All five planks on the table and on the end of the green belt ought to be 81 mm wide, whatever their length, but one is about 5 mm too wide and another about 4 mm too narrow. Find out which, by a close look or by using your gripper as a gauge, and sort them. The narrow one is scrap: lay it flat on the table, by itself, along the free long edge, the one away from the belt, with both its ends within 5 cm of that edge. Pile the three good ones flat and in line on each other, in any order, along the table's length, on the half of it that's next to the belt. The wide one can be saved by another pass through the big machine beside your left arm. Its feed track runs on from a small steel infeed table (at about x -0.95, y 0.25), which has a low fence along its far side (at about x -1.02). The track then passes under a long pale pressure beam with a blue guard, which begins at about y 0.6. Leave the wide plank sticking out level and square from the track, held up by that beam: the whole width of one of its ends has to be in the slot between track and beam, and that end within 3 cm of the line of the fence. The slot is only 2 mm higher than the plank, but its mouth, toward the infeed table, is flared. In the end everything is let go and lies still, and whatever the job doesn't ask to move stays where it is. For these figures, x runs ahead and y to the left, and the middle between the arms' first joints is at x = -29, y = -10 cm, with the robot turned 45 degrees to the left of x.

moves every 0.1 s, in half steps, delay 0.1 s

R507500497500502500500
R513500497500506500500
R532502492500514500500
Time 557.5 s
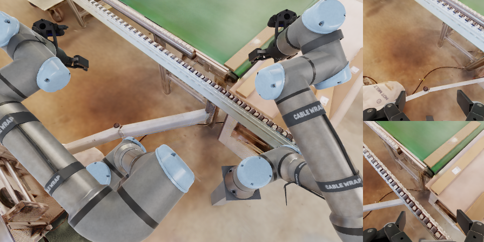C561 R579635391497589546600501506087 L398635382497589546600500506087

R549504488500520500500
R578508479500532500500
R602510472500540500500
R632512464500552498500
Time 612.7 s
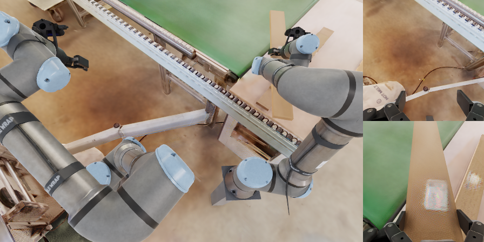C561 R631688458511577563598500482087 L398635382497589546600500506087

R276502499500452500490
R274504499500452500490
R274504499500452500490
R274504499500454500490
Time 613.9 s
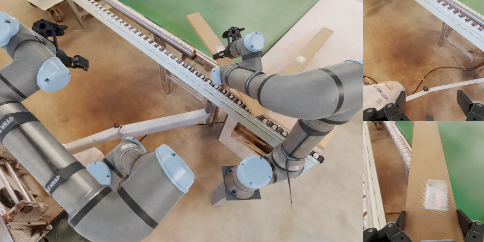C561 R551688458475577559592499540087 L398635382497589546600500506087

R278502500500454500490
R292502500500458502490
R302502498500460502490
R325502499498464500490
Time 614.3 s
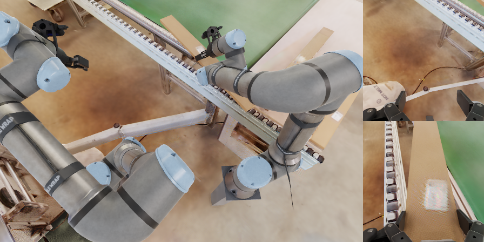C561 R525688459464577553583499556087 L398635382497589546600500506087

R341502498498466500490
R365506499498472500490
R386510499500476500490
R414520499500482500490
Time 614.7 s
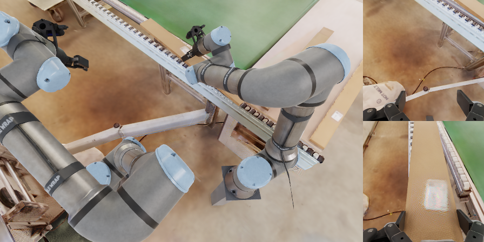C561 R506688459457577548574500567087 L398635382497589546600500506087

R437530499500488500490
R459538500500492500490
R475544501
R485542501
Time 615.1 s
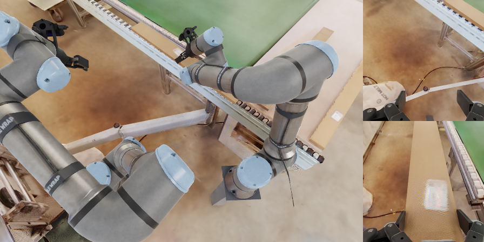C561 R497691459455577545570499571087 L398635382497589546600500506087

R492538500
R495530497
R497524495
R499516496498500500514
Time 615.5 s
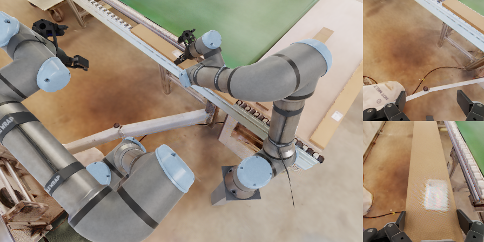C561 R496695459454577545570499572087 L398635382497589546600500506087

R499512496
R499510496
R498508498
R498506498
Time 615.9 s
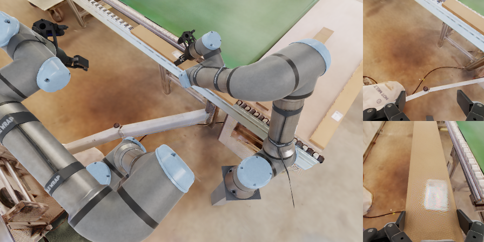C561 R496696459454577545570499572087 L398635382497589546600500506087

R500508498
R500506498
R500506498
R500504498
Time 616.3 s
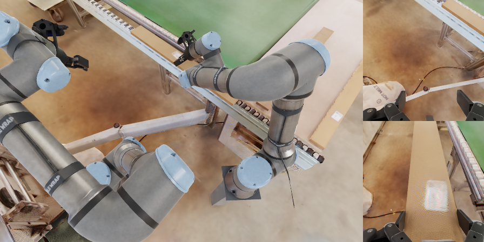C561 R496696459454577545570500572087 L398635382497589546600500506087

hold
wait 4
R500490500 L507504506
R500482500 L514506511502496500500
R500460500 L535518528502492500500
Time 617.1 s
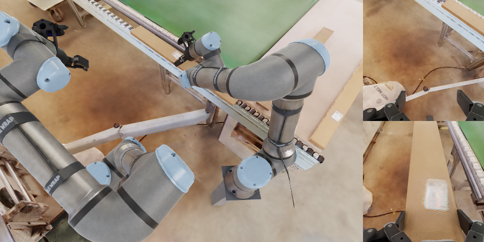C561 R496697459454577544570500572087 L398635382497589546600500506087

R500438500 L554528544504488503500
R508424500502502502500 L582540566505482503500
R517418497502506502500 L605550585507476504500
R541426490500514502500 L625558597509472504500
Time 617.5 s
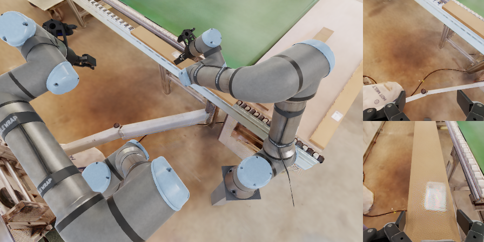C561 R496692458455577544570500572087 L404638387494588546599501511087

R564434485500524500500 L638564606509470504500
R595440473500534500500 L645568611511470504500
R624448462498544500500 L649568612511470504500
R651446451496554499500 L650570614511468504500
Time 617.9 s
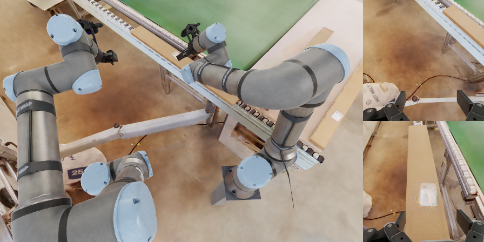C561 R503684456458577548575500566087 L419645399487587548597502523087

R670442445496562499500 L651570612511468504500
R684440440496566499500 L653570613511468504500
R693438435496570499500 L652566615511468504500
R697438434496570499500 L652568615511468504500
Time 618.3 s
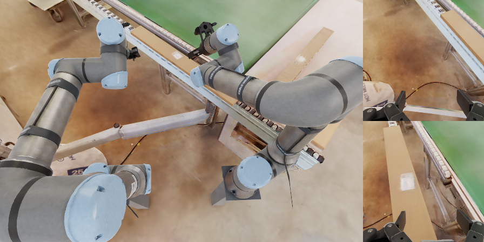C561 R522678450471578555589501546087 L436654413479584549593502535087

R700436433496572499500 L650568614511468504500
R700436433496572499500 L650568614511468506500
R700436431494572501500 L650568614511468506500
R700436431494572501500 L650568614511468506500
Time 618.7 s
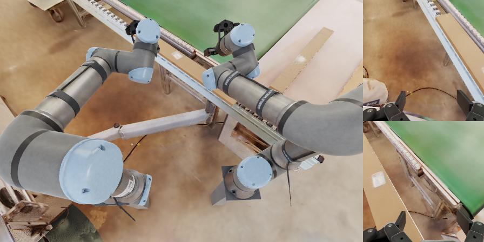C561 R545670442488580559598501518087 L454662427471582549588502548087

R700438431494572501500 L650570614511470506500
R698438430496570499500 L649570612511470504500
R696438430496570499500 L649572612511470504500
R685438434496566499500 L640568606511470504500
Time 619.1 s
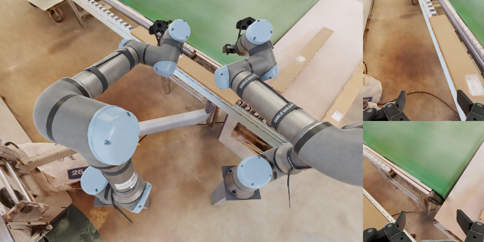C561 R569663434506582558599501488087 L471670441463579549581502559087

R674438440498562500500 L633564601509472504500
R654442446498556500500 L615556587507476504500
R638448453498550500500 L599548573507478504500
R614456460498542500500 L574536556505484503500
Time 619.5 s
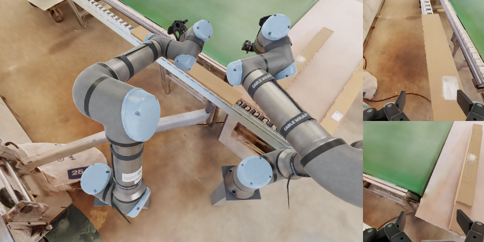C561 R590657426520583553593500463087 L487677453456576547573501568087

R597462467498536500500 L555528542504488503500
R572470476500526500500 L536518526502492502500
R555476483500520500500 L522510515
R535480491502512500500 L513506509
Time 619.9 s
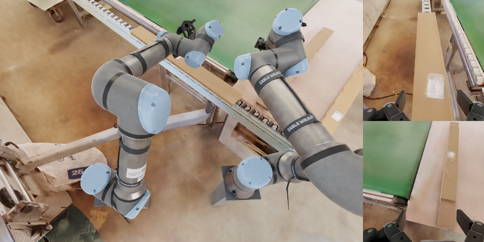C561 R602654422528583548586500449087 L494681458452575546569500572087

R521484496502508500500 L505504503
R511488498 L504502503
R506490499
R504490501
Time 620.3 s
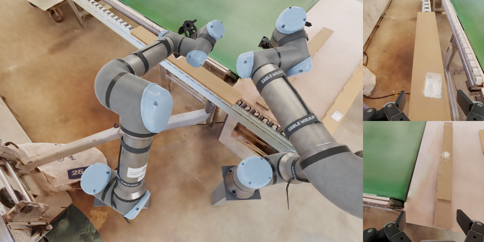C561 R605653421530583546584500446087 L495682459452575545569501573087

R502492500
R502492502
R502494502
R500496502
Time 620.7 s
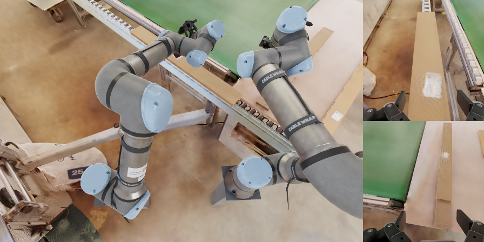C561 R606652421530583547584500446087 L496682459452575545569501573087

hold
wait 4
L498504500502500498500
L496508499505500495500
L490520500512500490500
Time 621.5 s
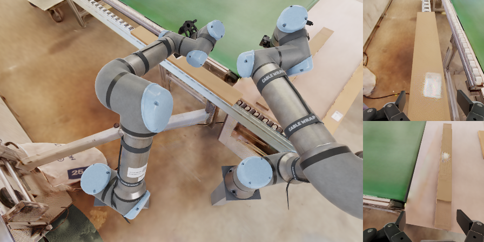C561 R606651421530583547584500445087 L496682459452575545569500573087

L485528501518500483500
L482534500520500482500
L482538500520500480500
L484532499518502483500
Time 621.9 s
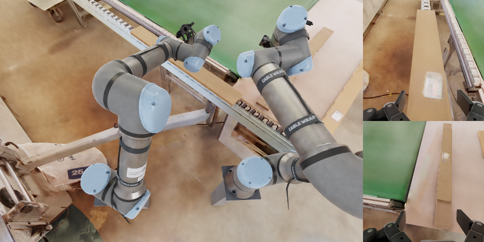C561 R605651421530583547584500446087 L494685459456575550569492572087

L486524499515502487500
L492524500510500490500
L494528499506500493500
L498532500
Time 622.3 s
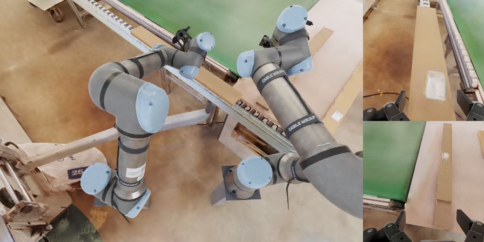C561 R605651421530583547584500446087 L493689459460574555568484571087

L498536500
L502534502
L503532505
L507522507
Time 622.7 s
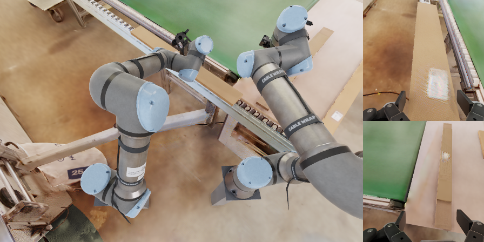C561 R605651421530583547584500446087 L493692459462574555568482571087

L510516510500500502500
L512512513495500505500
L513508515492500509500
L512508513489500512500
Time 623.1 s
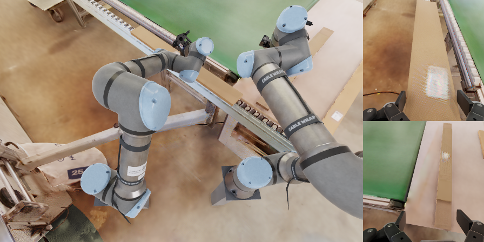C561 R605651421530583547584500446087 L493695460461574555568483571087

L512508513487500514500
L512510511485500515500
L512510511482500517500
L511510508485500515500
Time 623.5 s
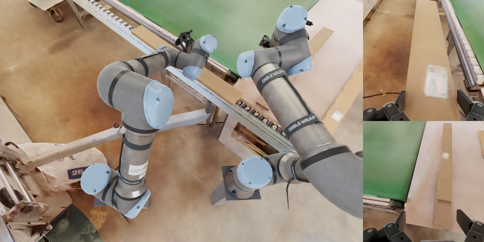C561 R605651421530583547584500446087 L495696462457574551569490572088

L507510507485500513500
L505510505490500510500
L502510502493500507500
L502508500
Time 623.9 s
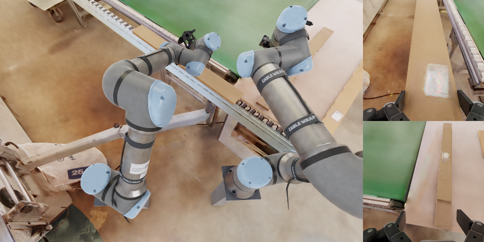C561 R605651421530583547584500446087 L496697463453575547569499572088

L502504500
L502502500500500500460
L502500500500500500460
L502490500500500500460
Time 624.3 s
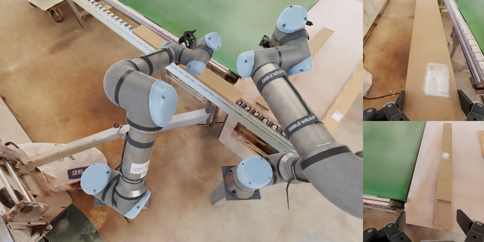C561 R605651421530583547584500446087 L496697463452575546569500572088

L502480500
L500462500
L500444500
L500438502
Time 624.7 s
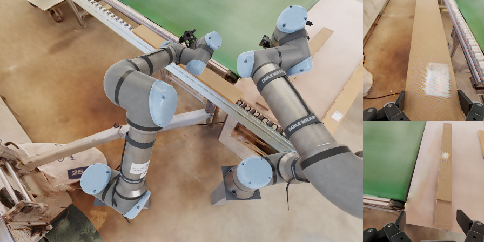C561 R605651421530583547584500446087 L496696462452575545569501572087

L500442502
L500456502
L500470502
L500478502
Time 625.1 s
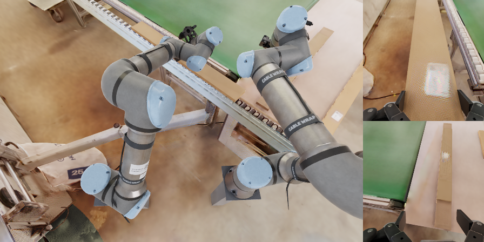C561 R605651421530583547584500446087 L496691463452575545569501572087

L500484502
L500488500
L500492500
hold
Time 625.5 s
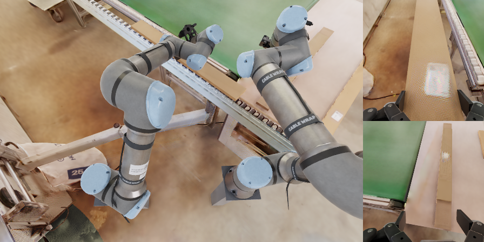C561 R605651421530583547584500446087 L496689463452575546569501572087

hold
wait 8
L495504497500498500490
L487502493
L471502482500490500490
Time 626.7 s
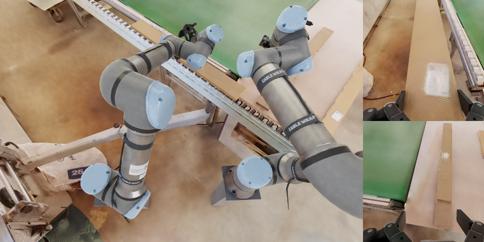C561 R605651421530583547584500446087 L496688463452575546569500572087

L455500472500486500490
L432494455500478500490
L412494441500472500490
L387494424500462500490
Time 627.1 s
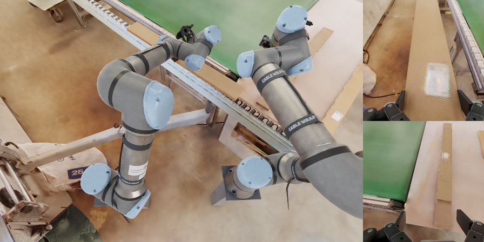C561 R605651421530583547584500446087 L491689460449575543565500576087

L365494411500456500490
L345494397502450500490
L329494388502444502490
L320496380502442502490
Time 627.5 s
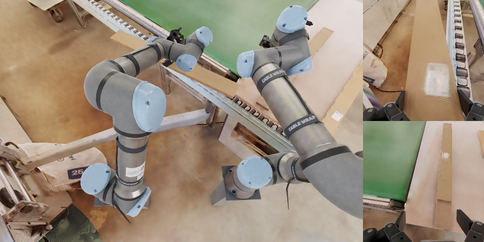C561 R605651421530583547584500446087 L476689450443575534551500586087

L318496373500440502490
L317498369500440500490
L317498367500438500490
L318500363500438500490
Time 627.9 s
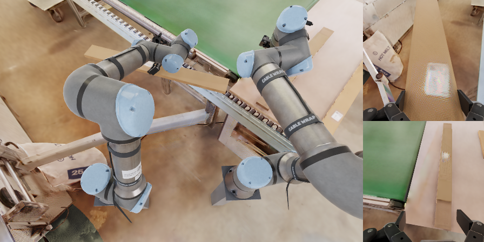C561 R605651421530583547584500446087 L454689435436574519529500596087

L320500361500438500490
L323502358500438500490
L325502356500438500490
L328504353500438500490
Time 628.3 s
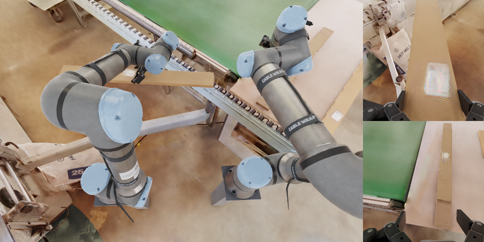C561 R605651421530583547584500446087 L432689419433574502503500600087

L330506351500438500490
L333508348500438500490
L334508346500438500490
L338510344500438500490
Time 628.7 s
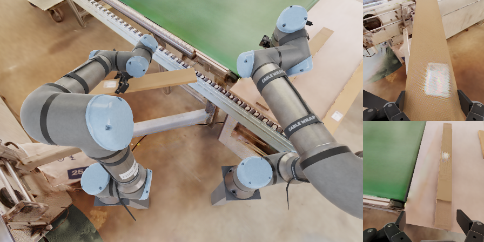C561 R605651421530583547584500446087 L412689402435574485478500598087

L340510345500438500490
L347510348500440500490
L355512352500442500490
L368510365500446500490
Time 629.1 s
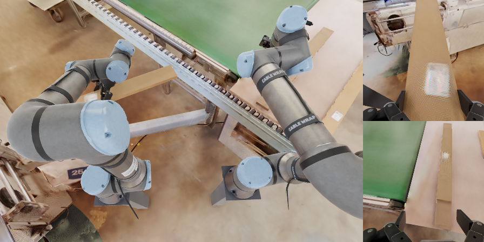C561 R605651421530583547584500446087 L392691384440574469454500589087

L381510374500452500490
L396508391500458500490
L407508404500462500490
L425506419500470500490
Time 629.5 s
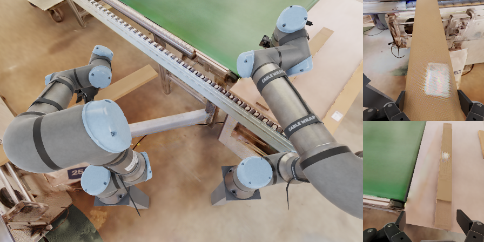C561 R605651421530583547584500446087 L377692368448574457436500577087

L436504434500474500490
L453504450500480500490
L465502462500486500490
L478500477500492500490
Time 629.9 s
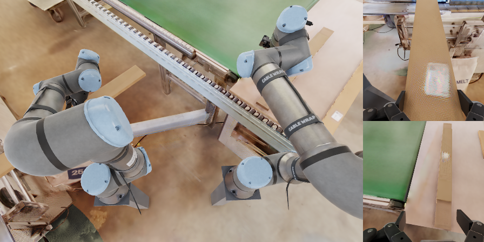C561 R605651421530583547584500446087 L369693360453574452428500569087

L487500485
L493500493
L497500495
hold
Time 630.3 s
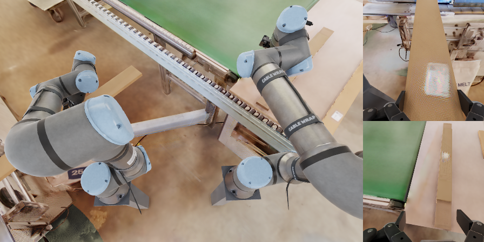C561 R605651421530583547584500446087 L367693358454574451426500568087

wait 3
L495502495
L489506492
L474516478
L460524465
L438538444
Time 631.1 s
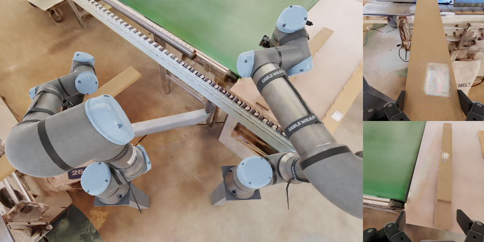C561 R605651421530583547584500446087 L365694356455574451426500568087

L419548428
L403554415
L391556406
L387550403
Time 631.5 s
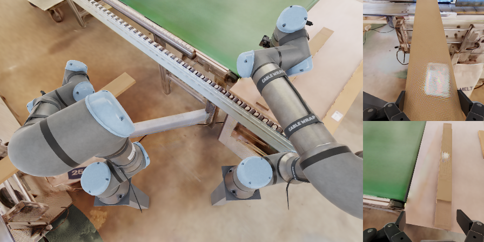C561 R605651421530583547584500446087 L356699349455574451426500568087

L383546403
L390538410
L396532420
L405524444
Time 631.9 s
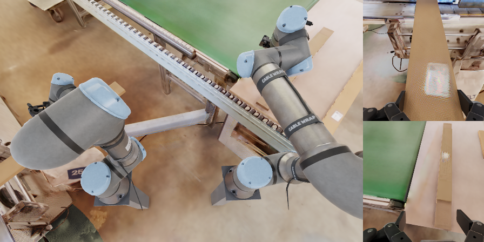C561 R605651421530583547584500446087 L343704338455574451426500568087

L413522466
L419518498
L422518521
L422514543
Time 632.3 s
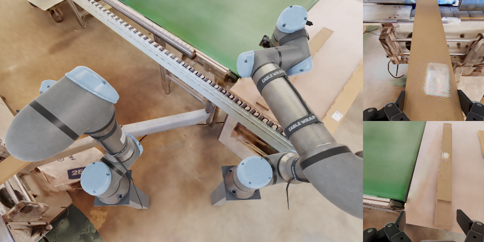C561 R605651421530583547584500446087 L332707333455574450426500568087

L423512556
L421508566
L420506571
L419504577
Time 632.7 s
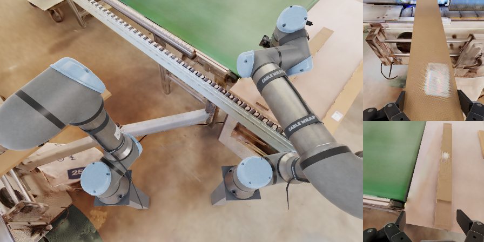C561 R605651421530583547584500446087 L323708338455574450426500568087

L418502579
L418502579
L417502579
L417502579
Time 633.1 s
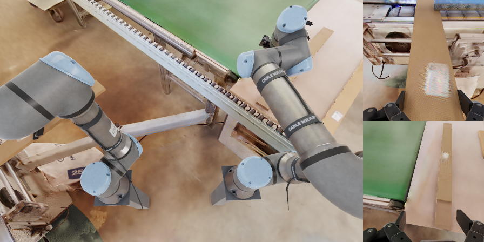C561 R605651421530583547584500446087 L313709347455574451426500568087

L417502579
L417502579
L417500579
L419500577
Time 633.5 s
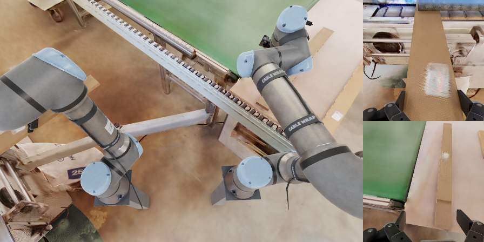C561 R605651421530583547584500446087 L303709356455574451426500568087

L421500576
L431502566
L442504555
L459508541
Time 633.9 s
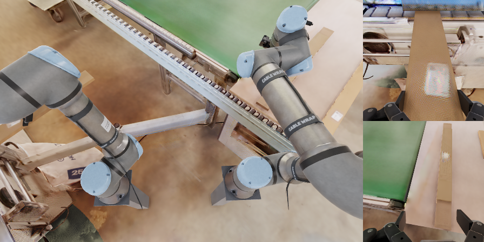C561 R605651421530583547584500446087 L294709365455574451426500568087

L472512529
L484512517
L492510511
L496506507
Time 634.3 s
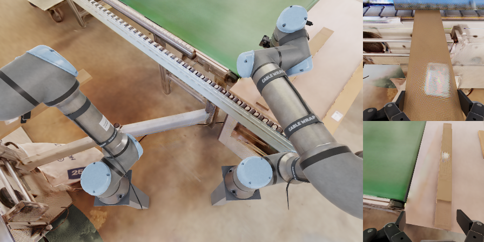C561 R605651421530583547584500446087 L290710368455574450426500568087

L497504505
L499502506
L499502504
hold
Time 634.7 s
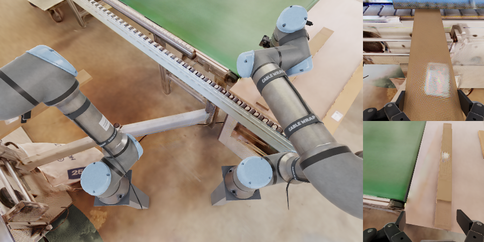C561 R605651421530583547584500446087 L290710369455574450426500568087

hold
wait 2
L500500500500500498514
hold
hold
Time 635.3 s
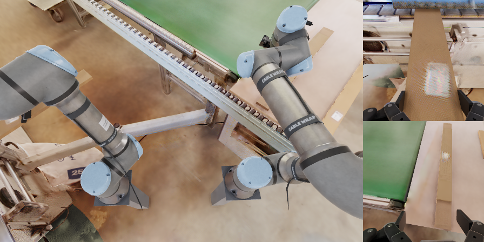C561 R605651421530583547584500446087 L290710369455574451426500568087

L500498498
L500492498
L500486498
L500464498
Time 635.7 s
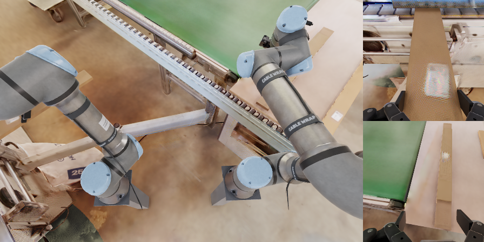C561 R605651421530583547584500446087 L290710369455574451426500568087

L502446500
L514416503
L524392505
L537378510
